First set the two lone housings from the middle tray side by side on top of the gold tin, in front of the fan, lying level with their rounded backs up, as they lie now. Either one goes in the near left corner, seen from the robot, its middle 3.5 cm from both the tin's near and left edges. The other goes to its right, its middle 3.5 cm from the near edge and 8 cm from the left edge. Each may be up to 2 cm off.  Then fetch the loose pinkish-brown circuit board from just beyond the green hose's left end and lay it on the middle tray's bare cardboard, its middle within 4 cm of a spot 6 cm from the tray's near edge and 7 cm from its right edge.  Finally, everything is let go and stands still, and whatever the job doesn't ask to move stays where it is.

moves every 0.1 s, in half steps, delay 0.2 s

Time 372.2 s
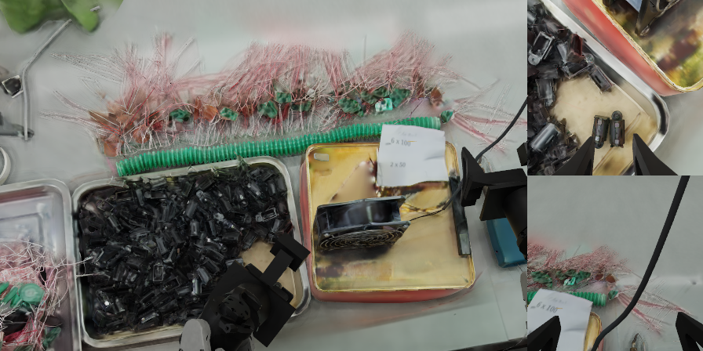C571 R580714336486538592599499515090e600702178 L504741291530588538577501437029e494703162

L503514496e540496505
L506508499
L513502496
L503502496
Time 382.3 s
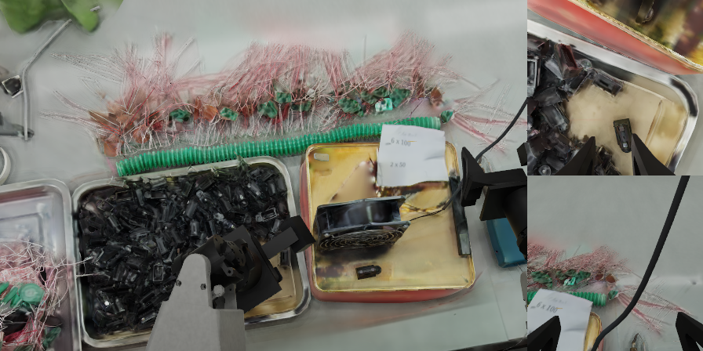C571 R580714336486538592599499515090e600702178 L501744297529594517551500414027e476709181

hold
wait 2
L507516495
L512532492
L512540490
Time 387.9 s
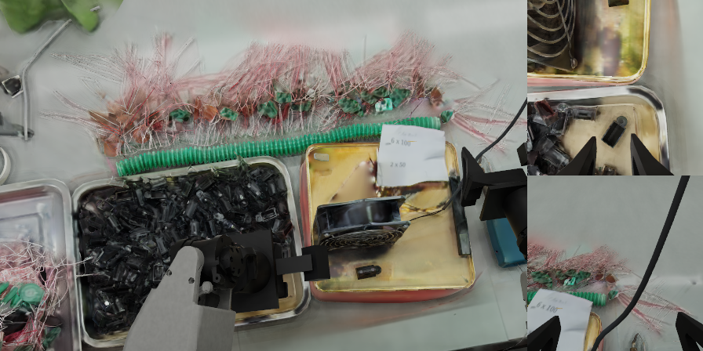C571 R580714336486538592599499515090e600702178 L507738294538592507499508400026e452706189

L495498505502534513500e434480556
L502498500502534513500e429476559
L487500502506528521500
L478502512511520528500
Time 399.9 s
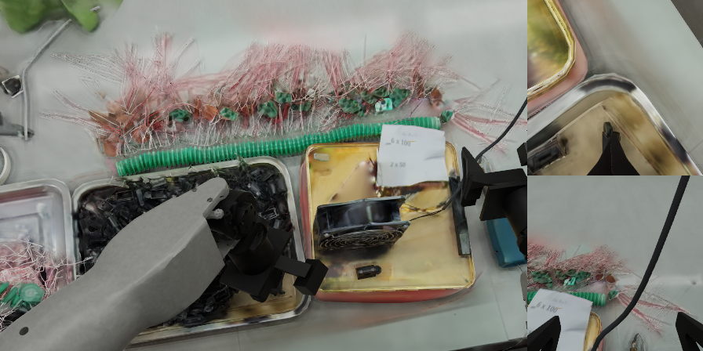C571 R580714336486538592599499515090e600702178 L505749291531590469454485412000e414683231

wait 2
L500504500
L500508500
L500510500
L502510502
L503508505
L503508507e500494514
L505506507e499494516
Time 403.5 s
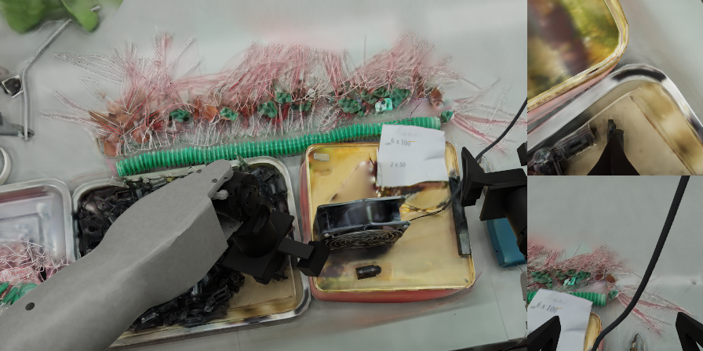C571 R580714336486538592599499515090e600702178 L506749297531590470455486412000e415681237

L493506483
L496506487
L498504489
L497504491
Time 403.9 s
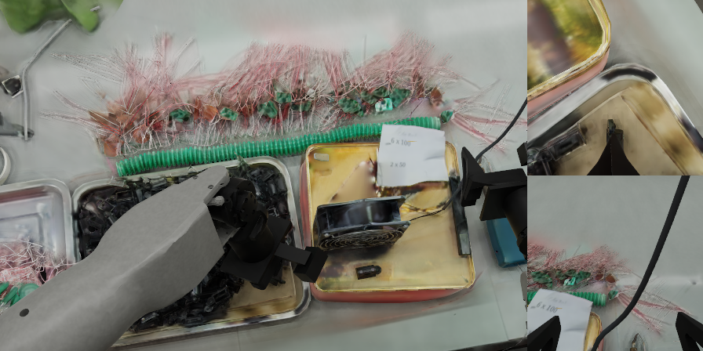C571 R580714336486538592599499515090e600702178 L505749295531590471455487412000e413680235

L497504491
L500500500
L500500500
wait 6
L500496500
L500492500
L502492502
L503492507
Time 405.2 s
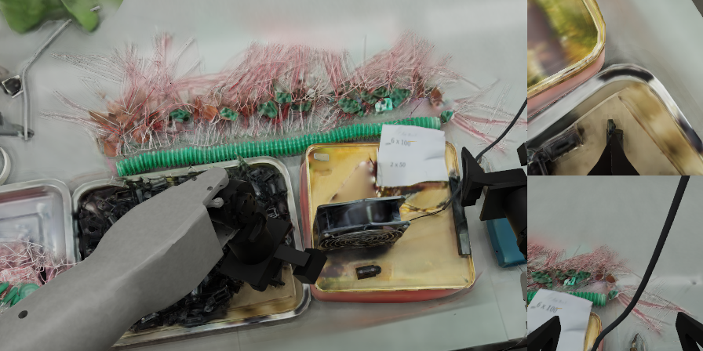C571 R580714336486538592599499515090e600702178 L505749295531590470455486412000e413680235

L505494505
L503494505
L502496502
L502496502
L502496502
L502498502
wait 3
L502484500
L502470500
L498478500517498497528
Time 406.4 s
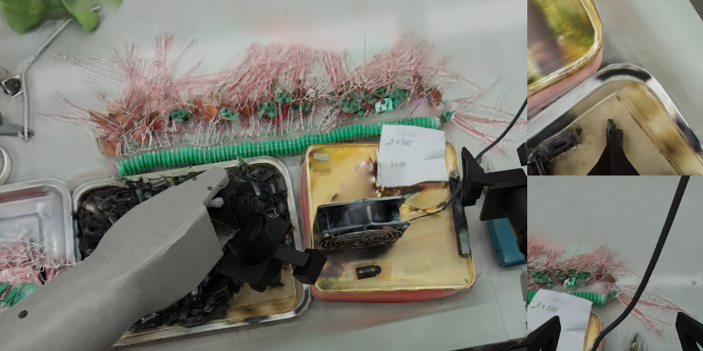C571 R580714336486538592599499515090e600702178 L505749294530590469455485412000e413680234

L498488502533496496528
L485500495539494499521
L485508479535496500500
L492506478535496498500
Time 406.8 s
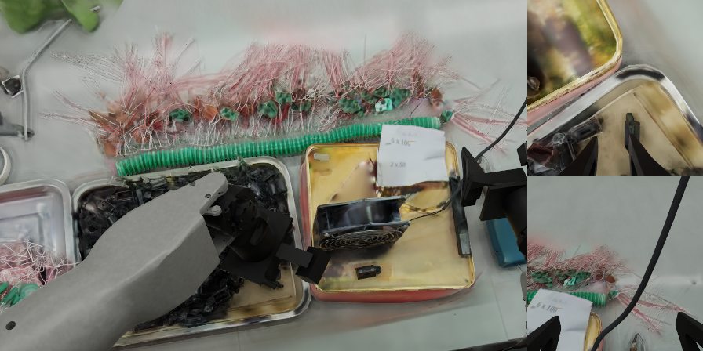C571 R580714336486538592599499515090e600702178 L505745297533594492458507410026e408678229

L494500485537496496500
L492500486537496498500
L488502486535496498500
L492502485535496498500
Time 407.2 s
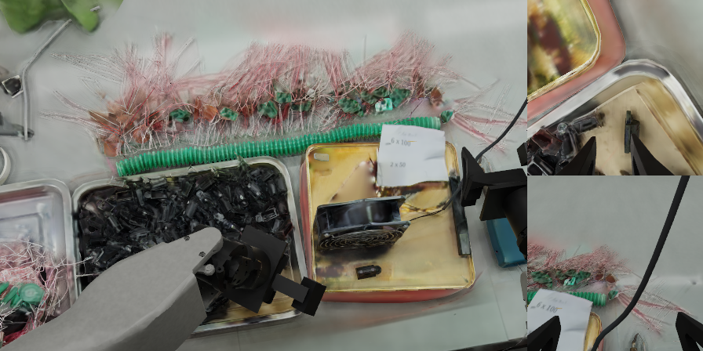C571 R580714336486538592599499515090e600702178 L504745296534593516460530413026e404675219

L491504482535496498500
L495504483537496498500
L492504485535496498500
L494510487525496498500
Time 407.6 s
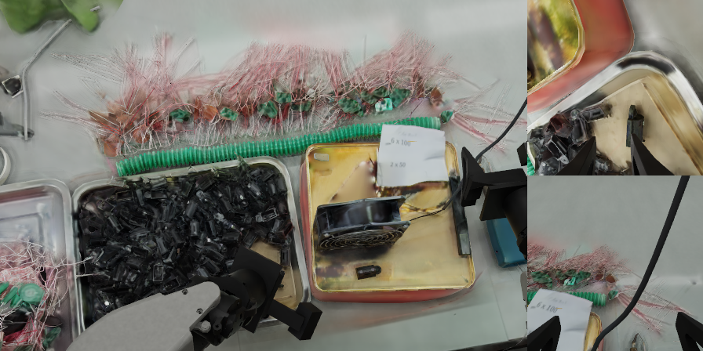C571 R580714336486538592599499515090e600702178 L503745296535584542464553424026e400673210

L496514489518498499500
L499514496516498499500
L498516498516498499500
L498514500514498498500
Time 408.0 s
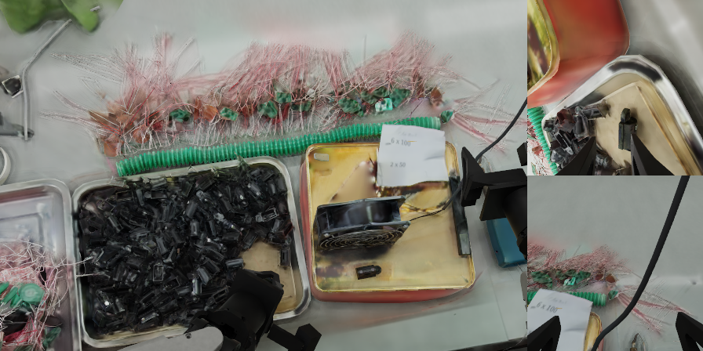C571 R580714336486538592599499515090e600702178 L504747294535575555466565432026e400673203

L499510496506500499500
L501504494
hold
L502496500
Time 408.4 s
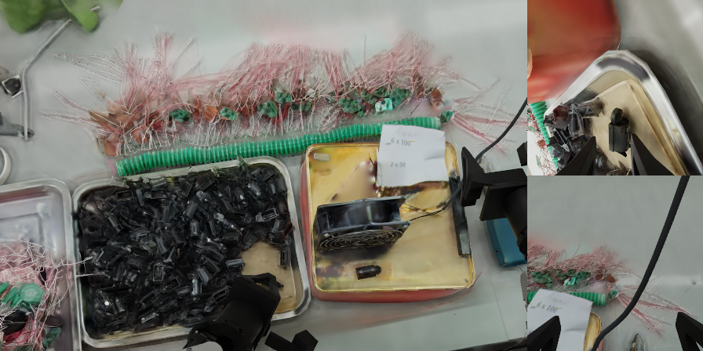C571 R580714336486538592599499515090e600702178 L503749293535572560467569436026e400673201

L502496502
L502496502
hold
L500504502
L499510506
L499508506
L503508505500500500494
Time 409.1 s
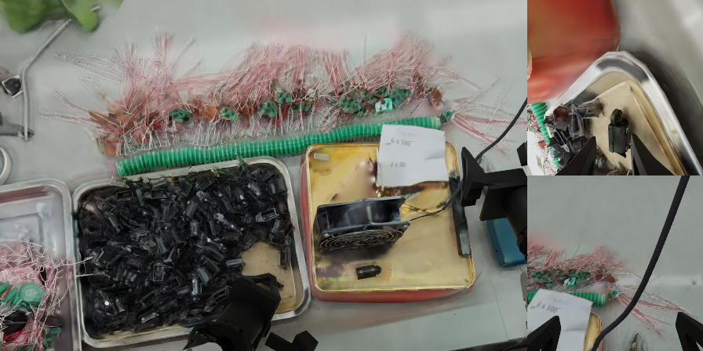C571 R580714336486538592599499515090e600702178 L502750294535572560467569436026e400674201

L505506505500500500494
L505506507500500500494
L505506505
L504504503500500500491
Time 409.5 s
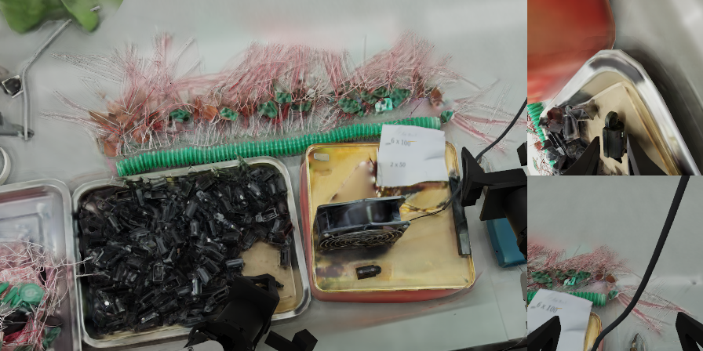C571 R580714336486538592599499515090e600702178 L503751295535572560467569436020e401674202

L502502500500500500492
L500502500500500500495
L500502500500500500495
L500500500500500500495
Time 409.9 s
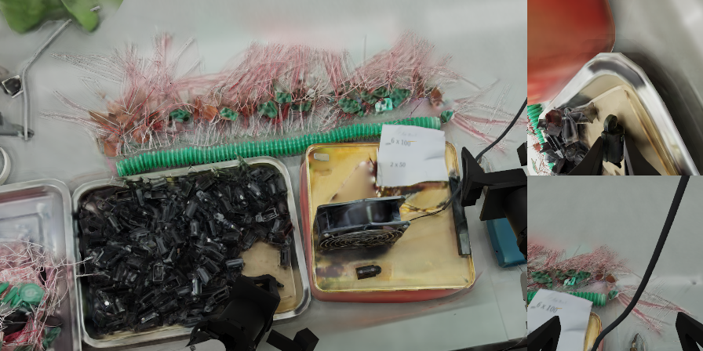C571 R580714336486538592599499515089e600702178 L503752295535572560467569436015e402675203

L500500500500500500506
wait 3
L500498500485498504500
L500496500472494507500
L500496498464492508500
L500494500466492508500
L500494500466492508500
L502494500466492506500
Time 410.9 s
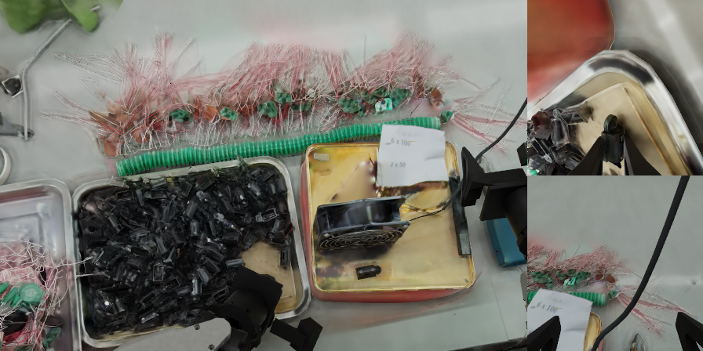C571 R580714336486538592599499515089e600702178 L502752294527585544466552421015e403676208

L504496503468492507500
L501496504468492509500
L499496504468492509500
L501496504466494508500
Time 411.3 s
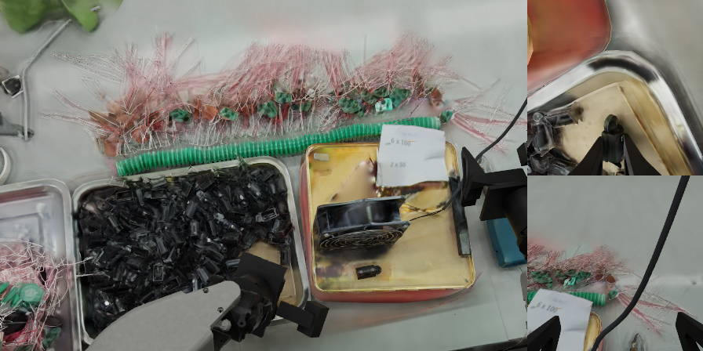C571 R580714336486538592599499515089e600702178 L502751293520595524468529410015e406679216

L501498504468494509500
L501498504468492509500e529516544
L502498502468492509500e531516542
L505496505468492507500
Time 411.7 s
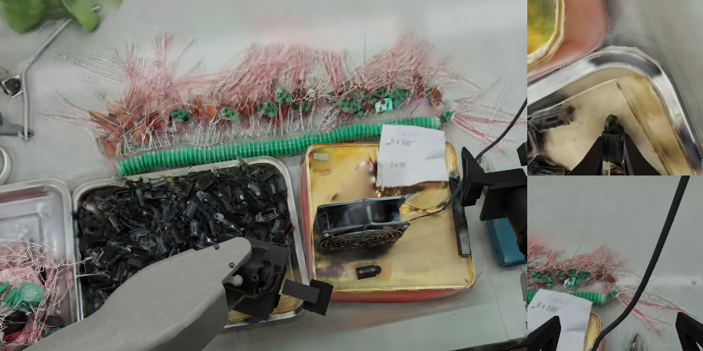C571 R580714336486538592599499515089e600702178 L501751293512599501471504404015e410681226

L506500499466492506500
L504502503466492508500
L501504504481496505500
L503504505
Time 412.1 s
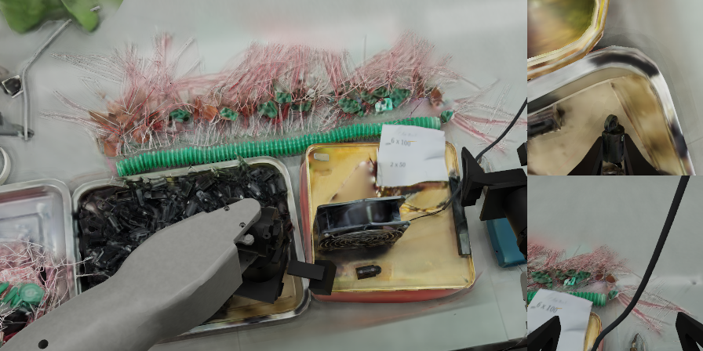C571 R580714336486538592599499515089e600702178 L501751292507597477477479405015e415683233

Le492490511
L499502494e492490509
L495500495
L493500503
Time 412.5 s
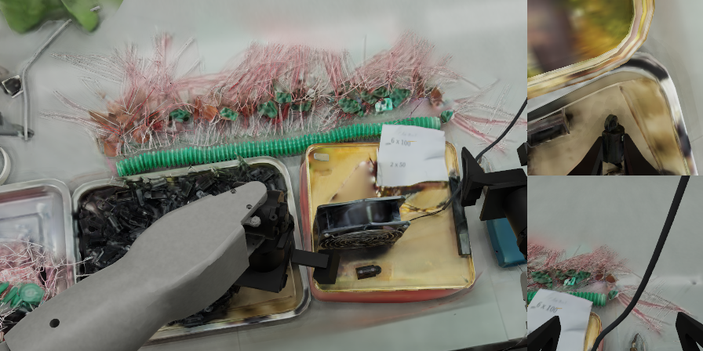C571 R580714336486538592599499515089e600702178 L503752293507596475476477406015e417683237

L494500501
hold
hold
hold
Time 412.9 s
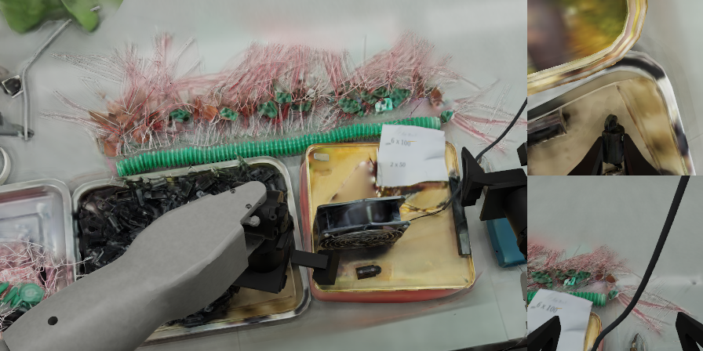C571 R580714336486538592599499515089e600702178 L502752293507597475477477405015e416682238

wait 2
L500504498
L500506500
L500504500500500500518
L500502500500500500518
L502502500500500500512
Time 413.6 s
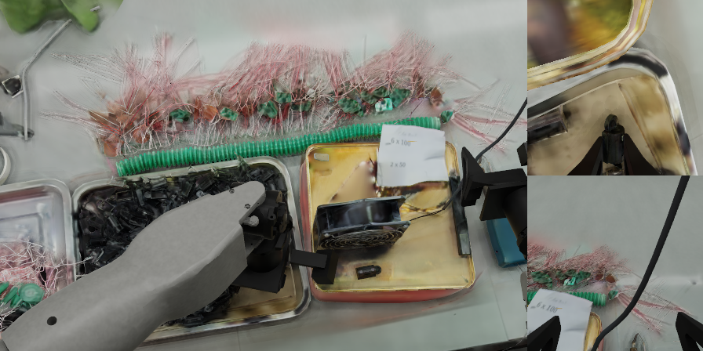C571 R580714336486538592599499515089e600702178 L502752294507597475477478405021e416682238

hold
hold
hold
L502494498504498487500
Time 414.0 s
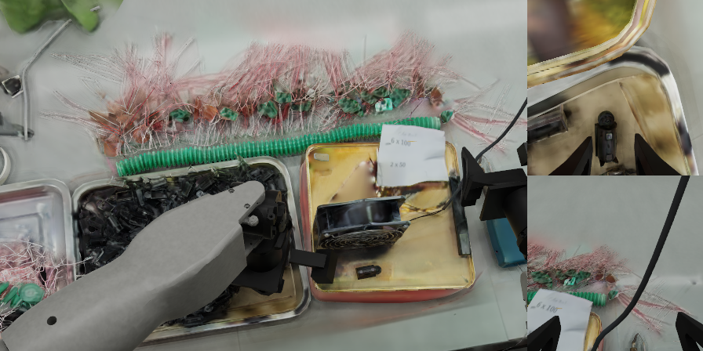C571 R580714336486538592599499515089e600702178 L501752294507597475478478405032e416682236

L502488500511496471500
L493488491510496467500
L487494484509496469500e462488435
L494492485510498467500
L498486487510498467500
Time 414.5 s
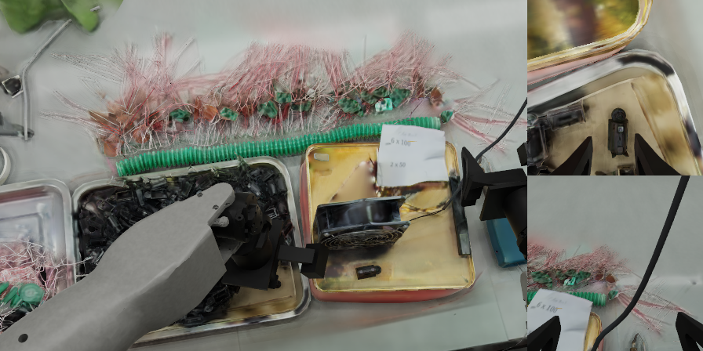C571 R580714336486538592599499515089e600702178 L502750296529595485478492403032e412682228

L495500491507498481500
L496514487
L501510492
L506502499
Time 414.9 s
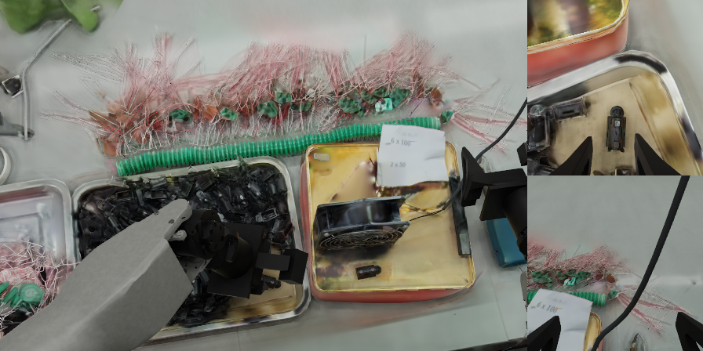C571 R580714336486538592599499515089e600702178 L501749294542590490478500402032e408680220

L504498503
hold
hold
L502498502
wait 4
L503508507500500500493
L505516509500500500493
L505516509
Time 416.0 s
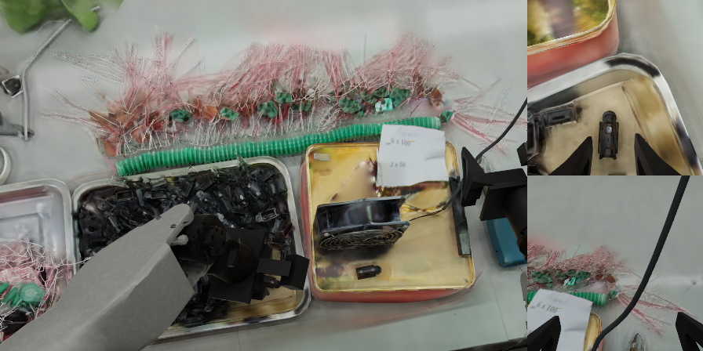C571 R580714336486538592599499515089e600702178 L502750294542590490478500403030e408680219

L504514503
L500516498
L498512498498500502484
L498506498498500502484
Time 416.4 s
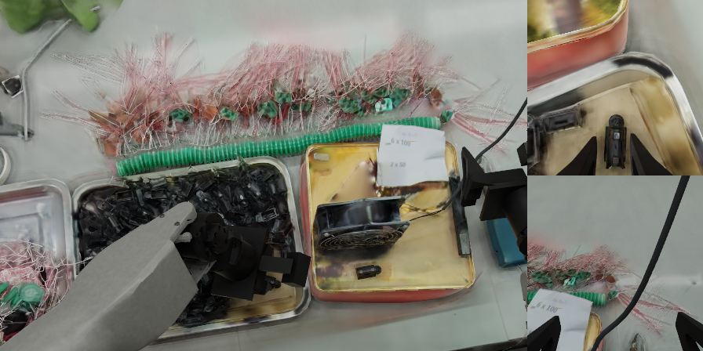C571 R580714336486538592599499515089e600702178 L502753296543590490478500403021e410682220

L500502498500500500492
L501504496498500500494
L499502496498500502494
L498502498500500500494
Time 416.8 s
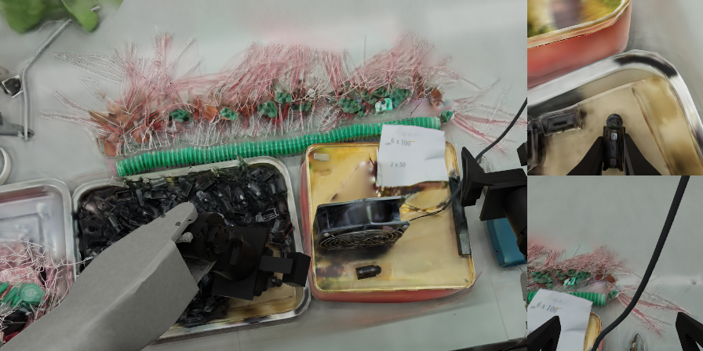C571 R580714336486538592599499515089e600702178 L503753296543590490478500403016e410682220

L499492496
L499482496
L500484500
L496492499
L496498501
L496498499
L496498499
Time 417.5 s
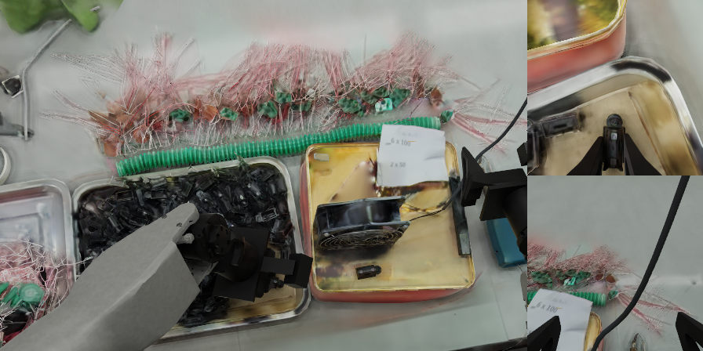C571 R580714336486538592599499515089e600702178 L503752295543590490477500403016e410682220

L496498499
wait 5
L500480500504486499490
L500458500511474498490
L505452497515468496504
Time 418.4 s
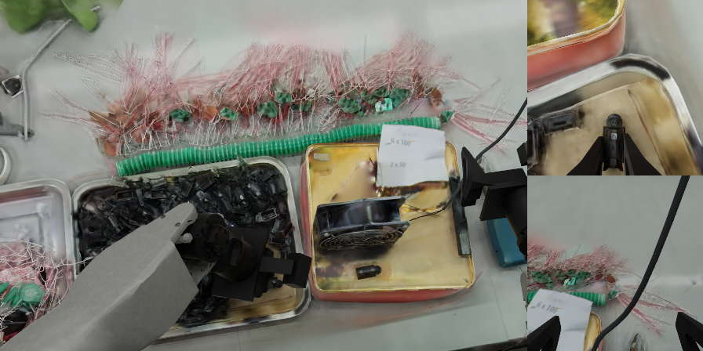C571 R580714336486538592599499515089e600702178 L503750296543590492481501402016e409681218

L509466481513470496500
L522476479511470494490
L529480485511470494490
L532484489513468494504
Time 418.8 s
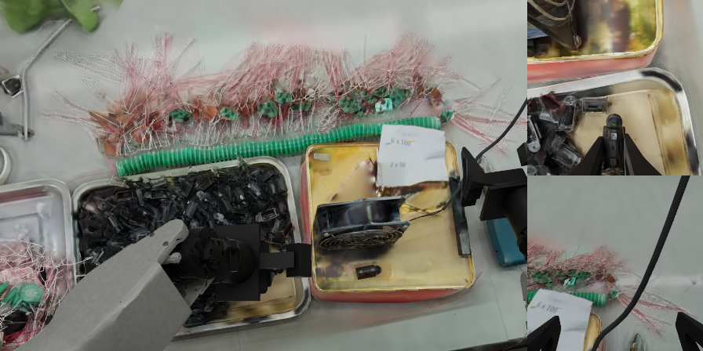C571 R580714336486538592599499515089e600702178 L504740297545588513505513401016e407681210

L538484490513468494500
L547486488512470492490
L548488490512470492490
L556494493507480495504e566550460
